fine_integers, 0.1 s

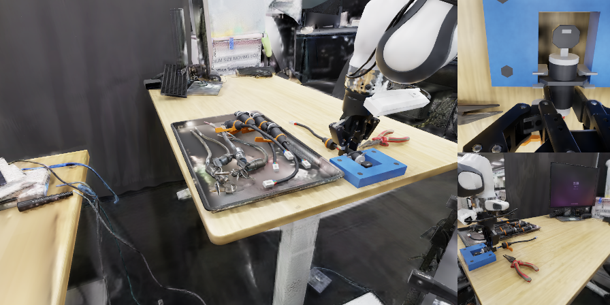R 438 -76 22, 4 -3 -100, 37 93 -1, 27. Camera 206 534 346, 66 -58 -48, -67 -74 -3
43810,-7573,2209,5777,30411,-362,2721

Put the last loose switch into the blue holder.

43692,-7541,2036,5797,30527,-343,4041
